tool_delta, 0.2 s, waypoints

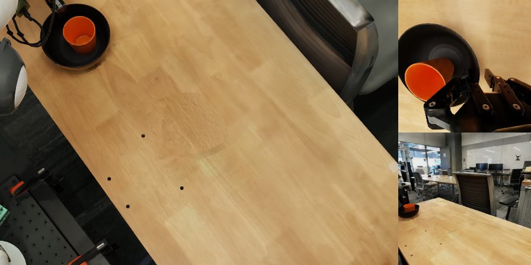R -347 1426 745, 12 98 -16, -60 20 78, 27. Camera 1478, 0 96 29, 100 0 0

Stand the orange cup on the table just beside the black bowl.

R500497498501500500499
